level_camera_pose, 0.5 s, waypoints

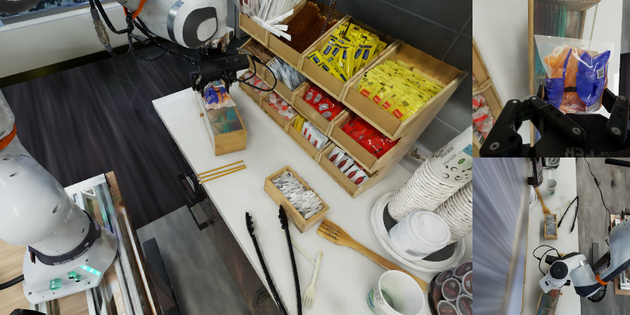R -71 551 710, -1 100 3, -94 0 -34, 81. Camera 708, 0 78 63, 100 0 0
R482638428499600503406500466081

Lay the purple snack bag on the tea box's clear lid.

R481650444500600499404500473041
